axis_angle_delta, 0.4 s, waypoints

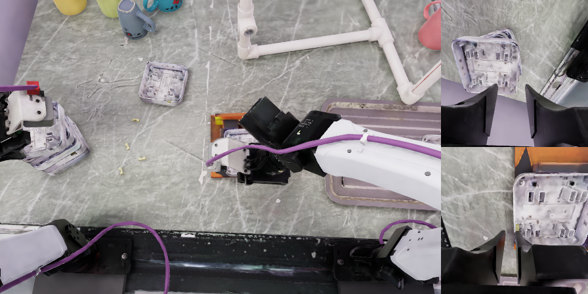R 173 -66 36, -2 36 -93, 100 6 0, 19. L 194 396 162, 14 -30 -94, -95 -32 -4, 46. Camera -2 7 706, 34 3 -94, 3 -100 -2

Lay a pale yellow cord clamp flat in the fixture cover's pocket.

right position: 0.1 0.4 0.0; rotation: 1.00 -0.05 0.05 1.1; gripper: 1.8
left position: -0.6 -0.7 -2.9; rotation: -0.71 0.33 -0.62 4.4; gripper: 4.6
